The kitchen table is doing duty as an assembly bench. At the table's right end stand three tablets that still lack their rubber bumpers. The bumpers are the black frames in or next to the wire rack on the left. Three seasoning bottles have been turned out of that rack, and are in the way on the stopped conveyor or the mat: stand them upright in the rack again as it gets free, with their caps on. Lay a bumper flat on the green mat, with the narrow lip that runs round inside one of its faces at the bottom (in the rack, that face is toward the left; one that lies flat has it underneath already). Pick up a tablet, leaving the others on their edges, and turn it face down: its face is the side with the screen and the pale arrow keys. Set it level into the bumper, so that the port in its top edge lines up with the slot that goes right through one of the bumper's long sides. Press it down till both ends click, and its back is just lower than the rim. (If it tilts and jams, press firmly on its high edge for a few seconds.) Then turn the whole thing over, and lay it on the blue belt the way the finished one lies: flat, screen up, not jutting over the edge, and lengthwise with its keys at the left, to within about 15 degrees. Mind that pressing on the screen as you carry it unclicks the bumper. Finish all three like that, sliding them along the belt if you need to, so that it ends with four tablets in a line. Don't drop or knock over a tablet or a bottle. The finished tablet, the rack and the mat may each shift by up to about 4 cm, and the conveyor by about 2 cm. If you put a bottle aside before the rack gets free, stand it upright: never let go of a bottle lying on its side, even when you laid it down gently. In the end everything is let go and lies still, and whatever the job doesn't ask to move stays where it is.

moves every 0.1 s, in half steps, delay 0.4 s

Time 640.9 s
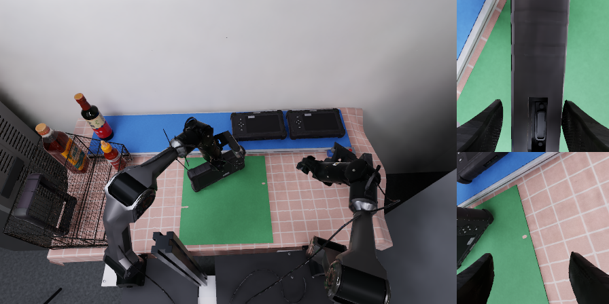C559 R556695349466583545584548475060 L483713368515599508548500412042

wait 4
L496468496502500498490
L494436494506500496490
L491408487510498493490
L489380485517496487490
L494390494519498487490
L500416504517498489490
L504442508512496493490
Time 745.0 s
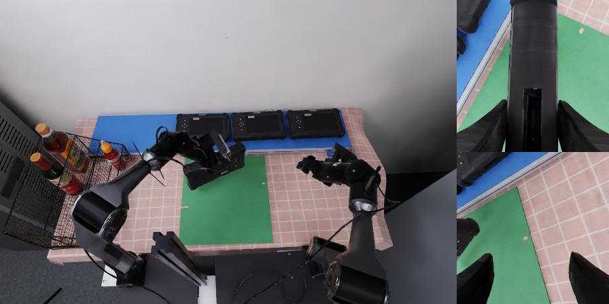C559 R556695349466582546584549474060 L483699364542588524545503411038

hold
L490494507500486492490
L477488515499470484490
L465484520499458478490
L461484522499454474490
L461486522499454474490
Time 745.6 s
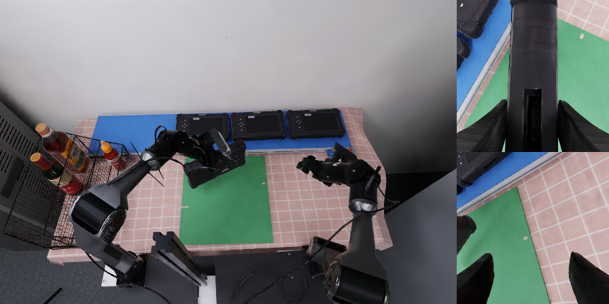C559 R556695349466582546584549474060 L483697365543587525546503411038

L461488524499454474490
L461488526499454474490
L460490528499454474490
L460490530499454474490
L460492530499454474490
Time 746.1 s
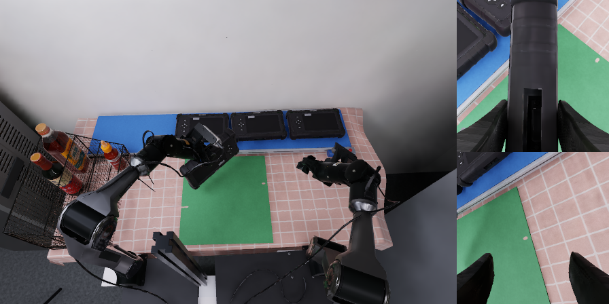C559 R556695349466582546584549474060 L477694368546580538568495427038

L460492532499454472490
L458492532501452472490
L454492532503452472490
L452490532503452472490
L450488533505454472490
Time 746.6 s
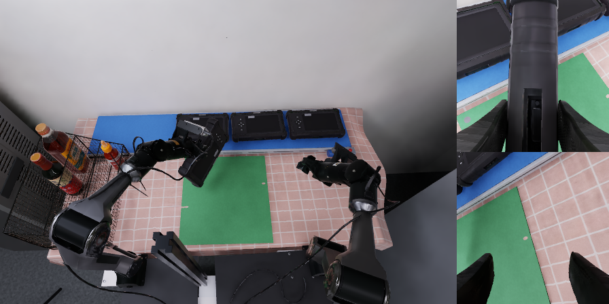C559 R556695349466582546584549474060 L469693373545573551586482452038

L448486533508454470490
L446486533508454470490
L444486533510452470490
L442484533510452470490
L442484533511454473490
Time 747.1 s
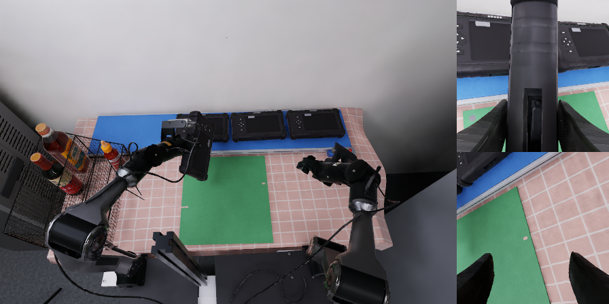C559 R556695349466582546584549474060 L461692378539566564592466480038

L440484535511454473490
L440484535514454471490
L438488537514454471490
L436492537516456471490
L434494537515458475490
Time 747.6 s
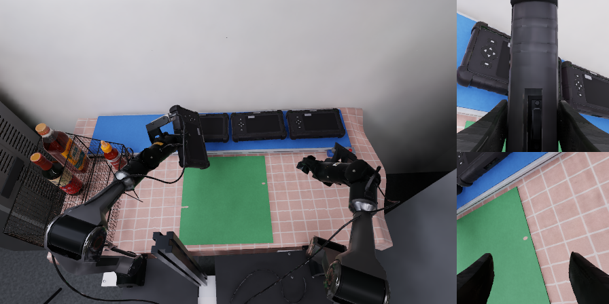C559 R556695349466582546584549474060 L451691384528556578585448506038

L434494535517458475490
L430492532519456477490
L426490532521454475490
L420494530521454477490
L416496528521452479490
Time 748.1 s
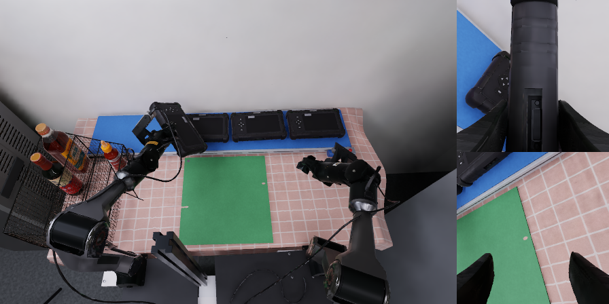C559 R556695349466582546584549474060 L440690390513547587568431527038

L415502526523452481490
L415506524523452481490
L417514526523454483490
L418522528523454483490
L428532534523456485490
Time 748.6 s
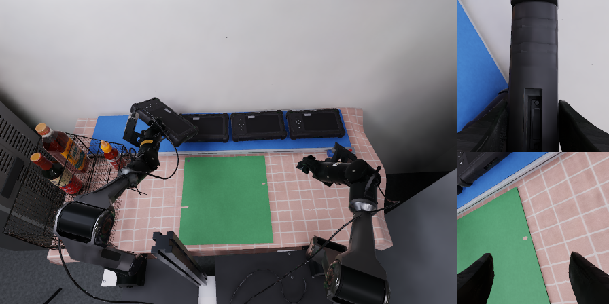C559 R556695349466582546584549474060 L428691395493538592544418537038

L436538539523458487490
L450526533520468491490
L458530530520472493490
L462534530520474495490
L466534528520476497490
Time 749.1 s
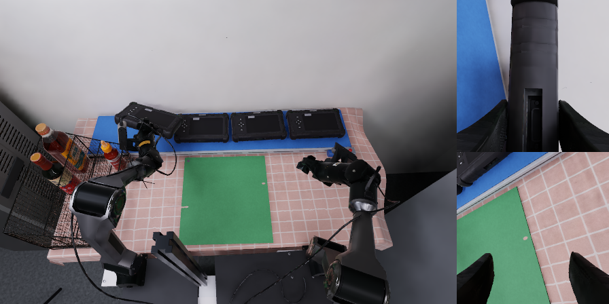C559 R556695349466582546584549474060 L413701400468533589519410540038

L471530525518478499490
L481512517514486503490
L489502509510494505490
L496494508508498504490
L495494510508500506490
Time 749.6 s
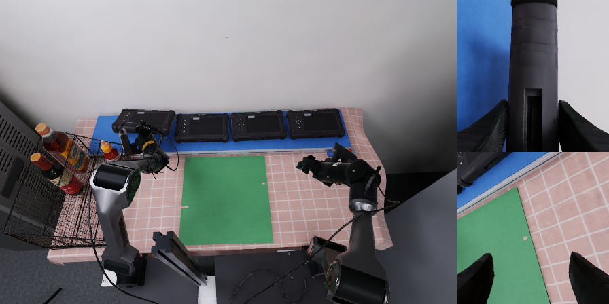C559 R556695349466582546584549474060 L406713406453530583503407536038

L497498510506500506490
L496494506506500506490
L498494506506500506490
L498496506506500504490
L498496506506500504490
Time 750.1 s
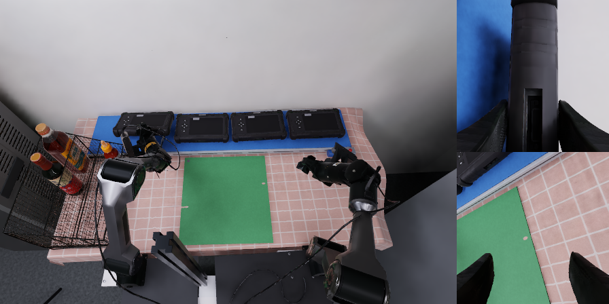C559 R556695349466582546584549474060 L405719407450531581499407536038

L498498506504500504490
L498502506
L498504506
L498506504
L498504502502500504540
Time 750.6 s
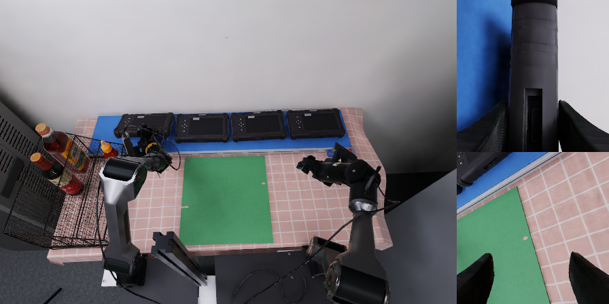C559 R556695349466582546584549474060 L405721407450532580499407536038

L498504500502502504540
L498504500500502504540
L498512498496504506536
L500514496496504506521
L500514496496504506508
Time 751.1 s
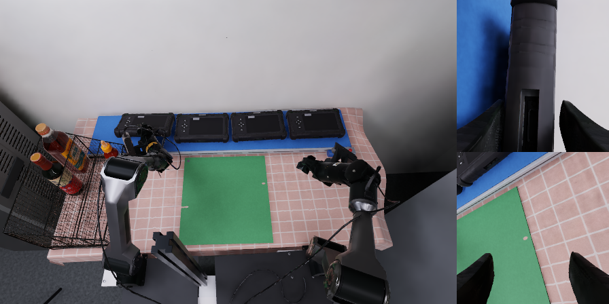C559 R556695349466582546584549474060 L405720408449531580498406534053

L500514496494502504500
L500514496494502504500
L498512496
L500510496
L498506496
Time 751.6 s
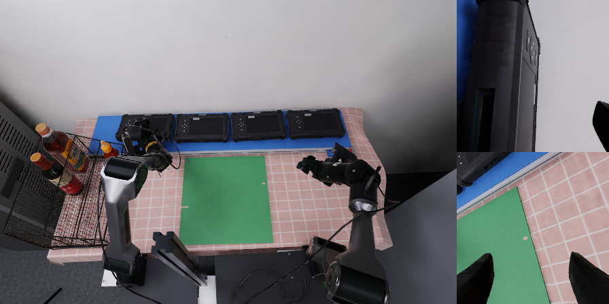C559 R556695349466582546584549474060 L405719409449529581498405533099

L498504496
L498504496
hold
hold
hold
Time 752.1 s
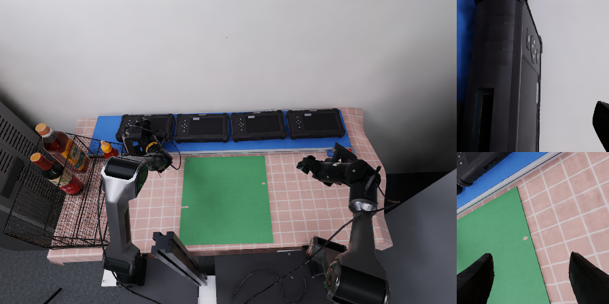C559 R556695349466582546584549474060 L405720409450529581500406534099

hold
L509500484
L520500469
L526498457
L532496454
L541454450
L547412446506500496500
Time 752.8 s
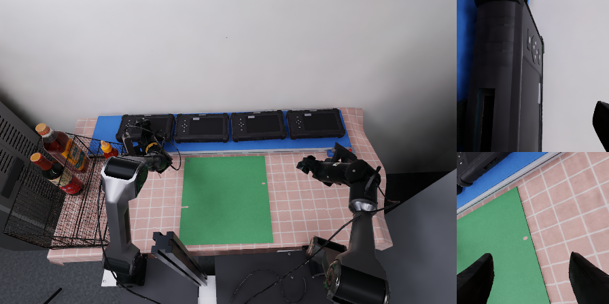C559 R556695349466582546584549474060 L405721408449530581500406535099

L547394440
L543396434
L530438454
L517480475494500496500
L510508493494500496500
